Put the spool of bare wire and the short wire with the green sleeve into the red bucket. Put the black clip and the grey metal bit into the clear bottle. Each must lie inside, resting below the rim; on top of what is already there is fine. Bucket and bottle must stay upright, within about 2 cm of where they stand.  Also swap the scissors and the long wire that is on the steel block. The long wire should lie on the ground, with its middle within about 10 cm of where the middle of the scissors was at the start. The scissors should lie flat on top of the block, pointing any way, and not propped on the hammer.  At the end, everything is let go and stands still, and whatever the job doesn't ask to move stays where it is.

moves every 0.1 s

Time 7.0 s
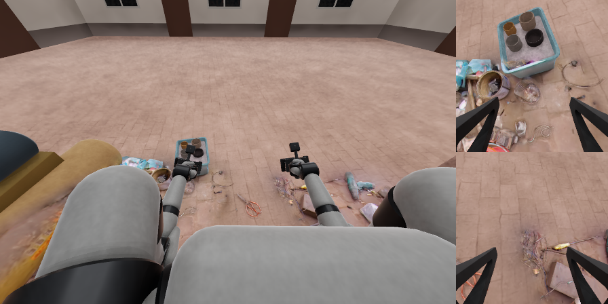C545 R589655386515565574598479498089e576604268 L448659384488567573597522495089e456603268

B519502500
B519502500
B520502500
B520502500
B520503500
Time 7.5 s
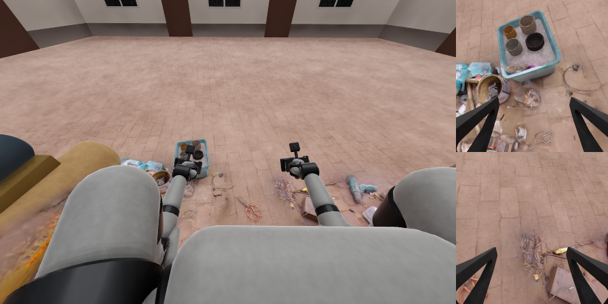C545 R589653383516565574598479497089e574601266 L448656383489567573597522494089e455601267

B519503500
B519503500
B519502500
B519502500
B519502500
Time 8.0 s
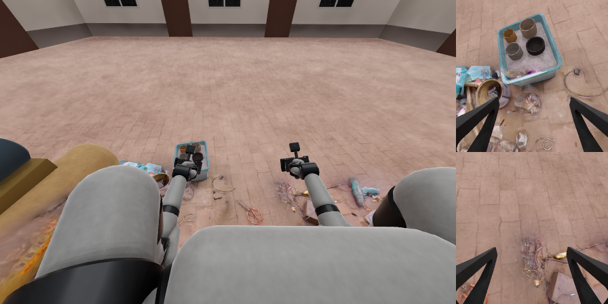C546 R590655385515565574598479498089e577603267 L449658383488567573597522495089e457603267

B520502500
B520502500
B520502500
B519503500
B519503500
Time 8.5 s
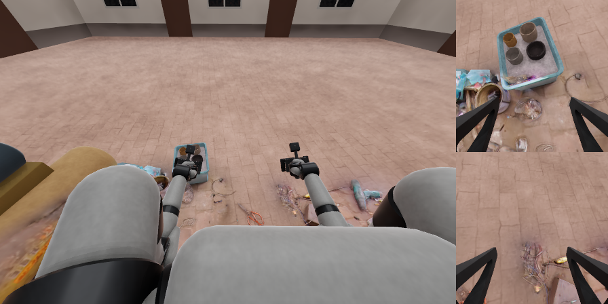C545 R588652388514565574598479499089e576601270 L447656385487567573597522497089e457601269

B519503500
B519502500
B520502500
B520502500
B520502500
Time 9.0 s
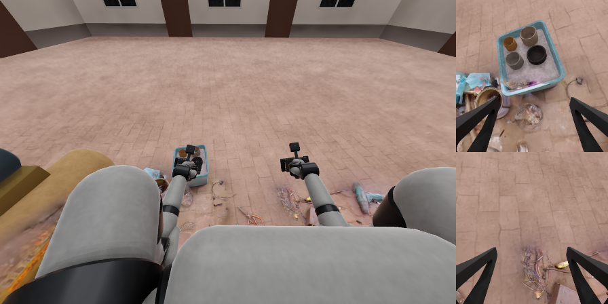C546 R588657385515565574598479498089e575605267 L447660383488567573597522495089e455605267

B519502500
B519503500
B519503500
B519503500
B515502500
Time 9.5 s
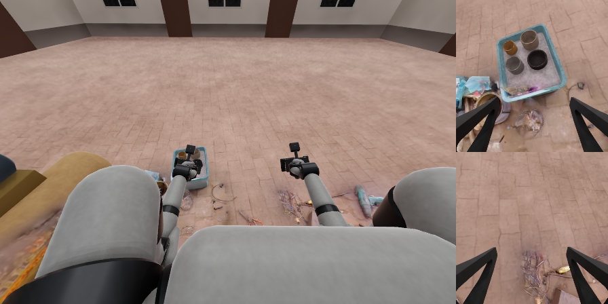C545 R588653387516565574598479497089e574602270 L447657388489567573597522494089e454601271

B510502500
B505501500
hold
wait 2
R505500494497496497500 L493502489496500499500
R510500489494493493500 L486504478492501499500
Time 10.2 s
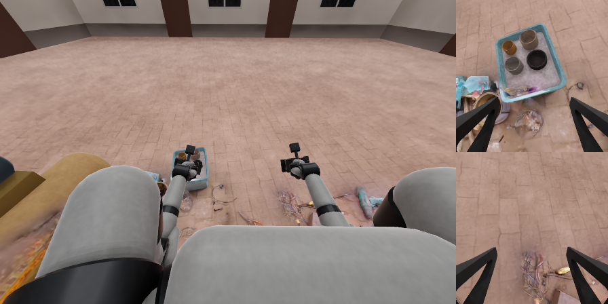C545 R590654385515567573597477500089e577601269 L447657385490569571597521493089e452601269

R519499480490487488500 L473507460486502498500
R523499475487483485500 L464511447481502497500
R529500470485481483492 L460513441480502497500
R530500470485480483492 L463513441480503497500
R528499471485478484492 L464512440479503496495
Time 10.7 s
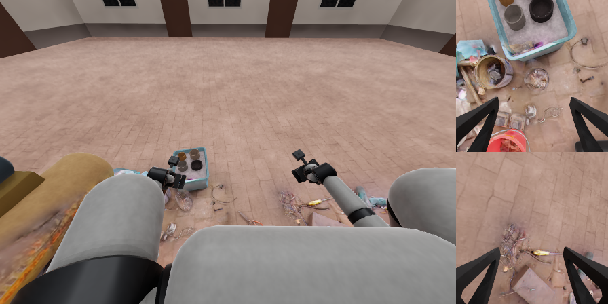C545 R600656371512580558584461537081e596591263 L429662360496589546598512484088e438597259

R529497472486477485500 L463511441479503496495
R531495473486477486494 L462509444480503497495
R529496473486476488500 L464509444480503497500
R527496473487475489494 L472508455485502497500
R528496473487475490500 L477506466489501498500
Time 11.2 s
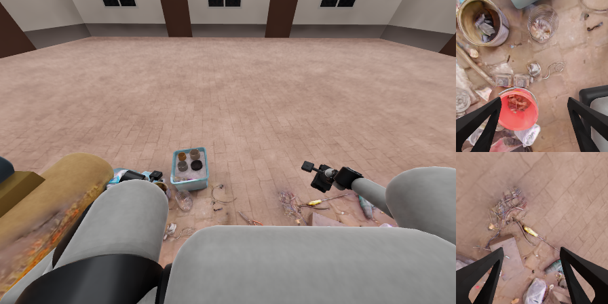C545 R613656356508591540553462576071e613571260 L412666336502598518597502477083e423587254

R527497471486474491494 L489504481494500499500
R528498471487474492500 L497502492
R532499470487475492494 L501501497
R532501468486475493500 L501501498
R529501468486474495495 L501501498
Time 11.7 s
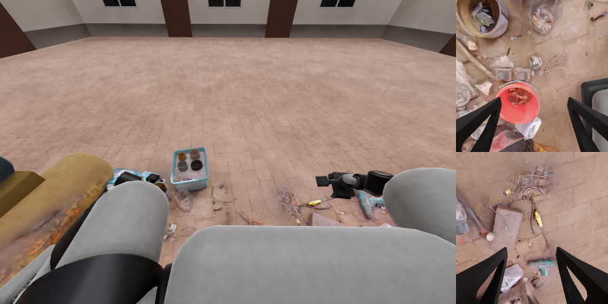C545 R625656342503598521508479597062e620556258 L410666333502599515597501477083e422585253

R529500469487474496500 L501501498
R529500470487474497494 L501501498
R528500471488475499500
R522499480491481500500
R516498487494487500500
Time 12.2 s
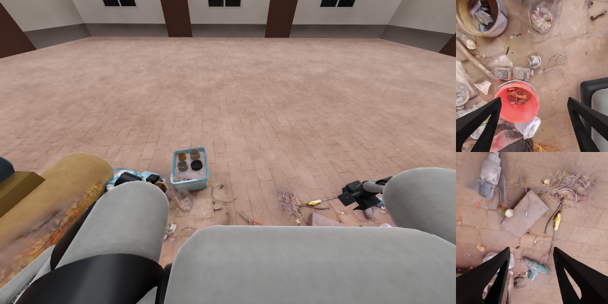C545 R637657327501600501468499595056e621552259 L411667333503599514597501477083e422585253

R503500495498493500500
hold
hold
R499499502
R499499502
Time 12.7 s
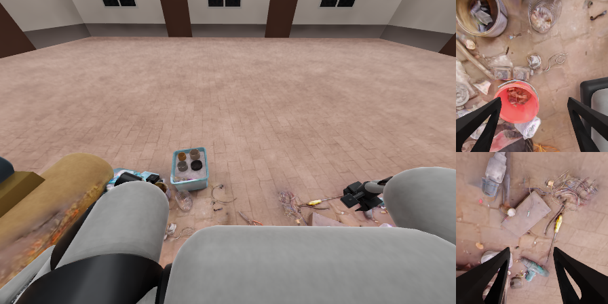C545 R638657326500600500465500594056e621553259 L411667333503599514597501477083e422585253

hold
R499507500e500508500 L500506501e499506501
R499514500e500515500 L500514501e499513501
R498519500e500519500 L499519500e498518501
R500523497e501522500 L500520502e497523500
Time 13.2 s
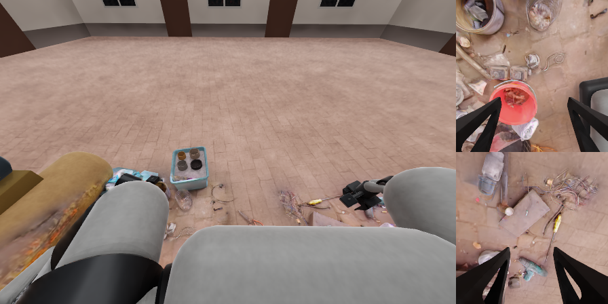C546 R638660325501600501463500593056e621557256 L411671326504599513598499480083e423588248

R500523499e500523500 L498522502e499524500
R499523498e501522500 L498520503e498523500
R502523498e501523500 L500522502e497525500
R501522499e501523501 L500523501e498525500
R500523498e501523500 L499521502e497523500
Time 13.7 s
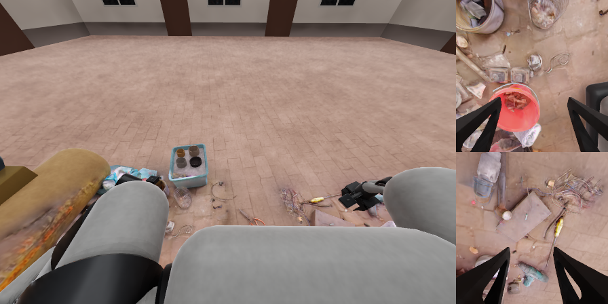C546 R638661325501600501463500593056e622558257 L411671327503599513598500480083e424588248

R501523499e501523501 L500522502e496525500
R499524499e501524501 L499522503e498525500
R499523500e500524501 L497521502e499524501
R500522499e501522500 L498520502e498523500
R501522499e501522501 L500522502e497524500
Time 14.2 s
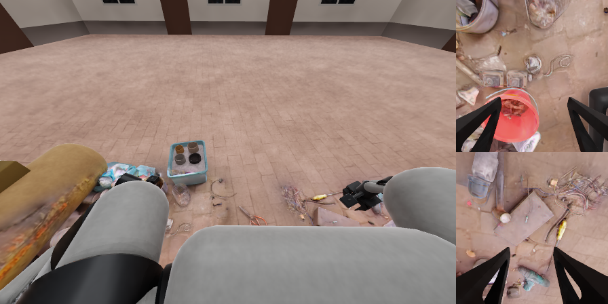C546 R639660323501600501463500593056e623557254 L412671325504599513598499479083e424588246

R499523500e500523501 L499522502e498524501
R500522500e501523501 L498521501e497523500
R502522500e501523500 L500522502e497525500
R501522500e501523500 L499522503e498525501
R499522499e501522500 L498520503e497524500
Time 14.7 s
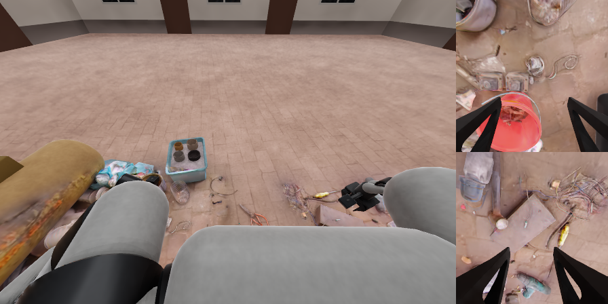C546 R638660321501600501463500593056e621557253 L411670325503599513598500479083e423587246

R501522499e502522500 L500522502e497526500
R499523499e501523501 L500523502e498525500
R500524499e500524501 L498522502e498524501
R500522500e501522501 L498521501e498523500
R502522500e501523501 L499522502e497524500
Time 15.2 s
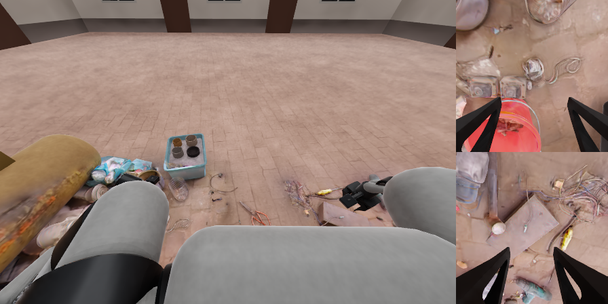C546 R636657325501600501463500593056e619553257 L409667328504599513598499479083e421584249

R501522500e501523500 L499522503e498524501
R501521500e501522500 L498521502e497523500
R501522499e501522500 L500521502e497525500
R499523499e501523501 L500522502e498525500
R500522499e501522500 L499520502e497524500
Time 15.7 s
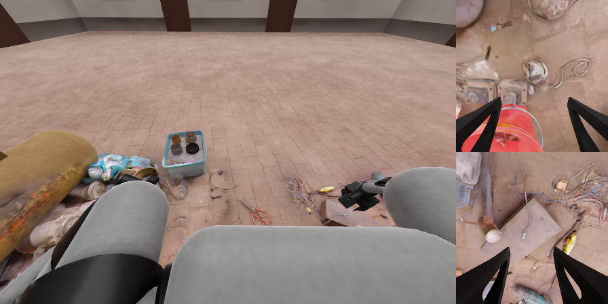C546 R637662323501600501463500593056e620559255 L410673326503599513598500479083e422589248

R501523499e502523500 L500522502e496525500
R500523499e501524501 L499522502e497525500
R499524500e500524501 L496522502e499524500
R500523499e501522501 L497521502e498523500
R502523499e501523500 L500522502e498525500
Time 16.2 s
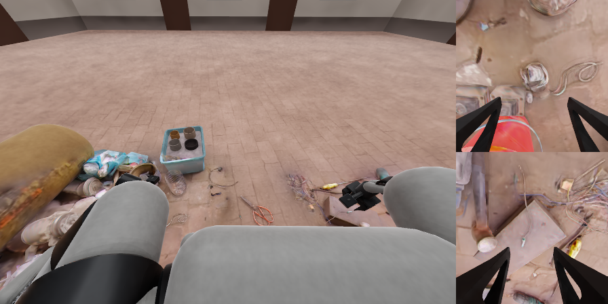C546 R638663324501600501462500593056e622559256 L411673325503599513598500479083e423590247

R501522499e501523500 L499523501e498525500
R500522499e501522500 L499521501e497523500
R501516499e501516500 L500516502e496519500
R500511500e501511501 L499510502e498513500
R500505500e501506501 L498505502e498507500
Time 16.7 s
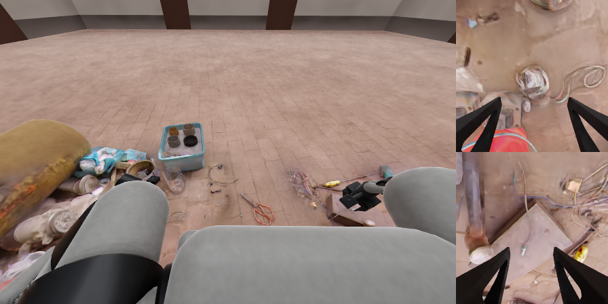C546 R640662322501600500463500593056e624558254 L414672325505599513598498480083e426589246

R500503501e501505500 L497503502e498506500
R501504500e501505500 L497503502e498506500
R501504500e501505501 L498503502e497506500
R502505498e501504500 L499504502e496507500
R502505498e502504500 L499504502e496507500
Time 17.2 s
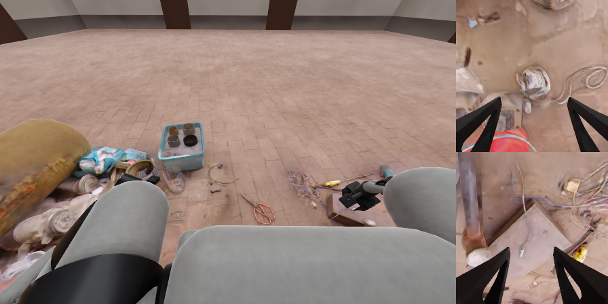C546 R640662323501600501463500593056e624558254 L414673325505599513598498479083e426590246

R502505499e501505501 L499505502e498507500
R501505499e500505501 L497504501e499505500
R500504500e500505501 L497503501e499504500
R500504501e500505501 L497503502e499505500
R502504499e500505501 L496503502e499505500
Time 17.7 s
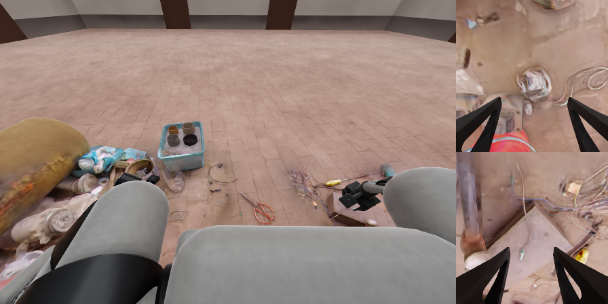C545 R639659328501600501463500593056e623555260 L413668331503599513598499479083e424586252

R503503500e501504501 L497503501e498505500
R503504499e501504501 L499504501e498506500
R503505499e501505500 L499504501e497506500
R502502500e501503500 L499504501e497506500
R502502499e502502500 L500502502e496505500
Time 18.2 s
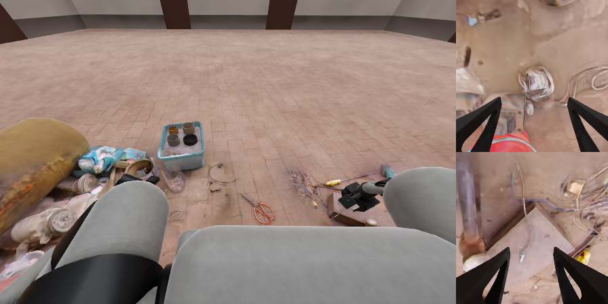C545 R639660328501600500463500593056e623556260 L412669331503599513598500479083e425586252

R502500500e502501500 L500502502e496505500
R502501499e502501500 L500501502e496505500
R502500500e502501501 L499501502e496505500
L499501502e496505500
R501501499 L499501502e496505500
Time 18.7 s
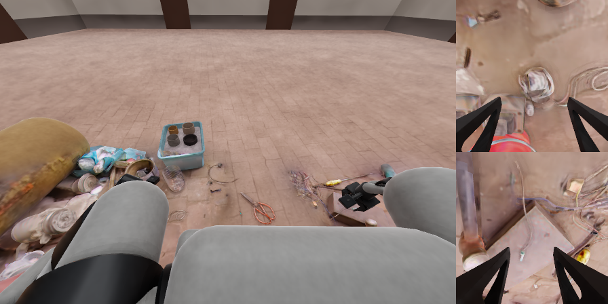C545 R639660328501600501463500593056e623556260 L412670331502599513598500479083e425586252

R501502499 Le495504500
Le495504499
Le495504499
Le495505499
Le495505499
Le495505499
R500508500499501501488 L501506500495500501500
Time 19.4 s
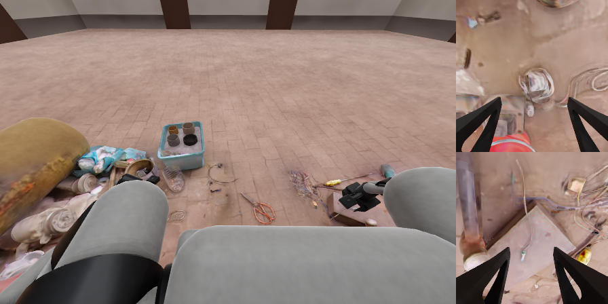C545 R639660328500600500463500593053e623557260 L412670331502599512598500479083e425586253

R500515500499501501488 L503511500490501502500
R500520500500501500484 L502513503490500502500
R499519501500501500491 L500513506493500501500
R500515502500500500494 L500516505496499501500
R501511503 L502519502
